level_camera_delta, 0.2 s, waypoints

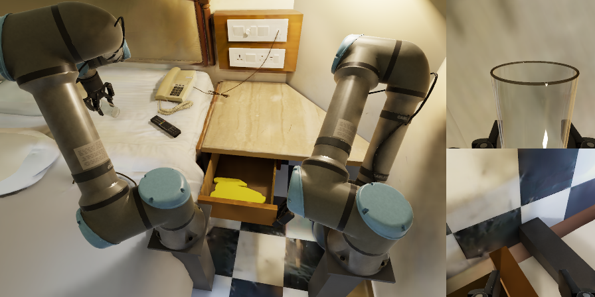R 130 991 501, -63 72 -28, -19 -50 -85, 60. L -569 707 913, 4 100 -3, 47 0 88, 60. Camera 851, -6 74 67, 100 8 0

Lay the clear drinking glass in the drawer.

R500500500500500500499 L564476471501496500460
